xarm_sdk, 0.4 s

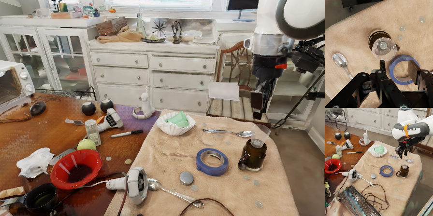R 381 -9 219, -10 2 -99, 16 99 0, 38. Camera 383 528 511, 44 -73 -52, -85 -52 0
arm.set_servo_cartesian([381.4, -8.6, 219.2, -180.0, -5.8, 170.7])
arm.set_gripper_position(381)

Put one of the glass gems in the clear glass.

arm.set_servo_cartesian([406.2, -5.0, 260.1, -178.8, -5.9, 170.0])
arm.set_gripper_position(850)
